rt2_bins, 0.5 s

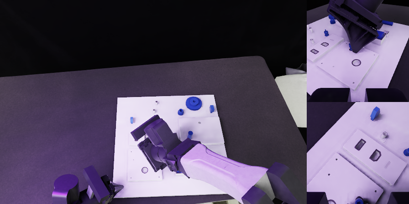R 320 -33 29, 46 32 -82, 56 -83 -1, 27. L 248 89 16, 46 -81 -38, -87 -49 -2, 0. Camera 14 7 814, 57 -6 -82, -11 -99 0

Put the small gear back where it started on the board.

0 128 128 128 128 129 128 159 128 128 128 128 128 128 255
